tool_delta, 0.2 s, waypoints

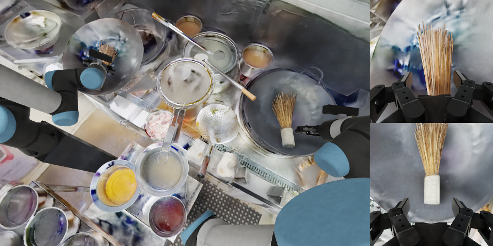R 490 650 218, 4 96 29, 99 0 -14, 69. L -426 706 606, -28 59 76, 87 48 -5, 68. Camera 929, 0 93 37, 100 0 0

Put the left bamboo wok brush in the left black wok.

R500500500500500500499 L530475434500500500501
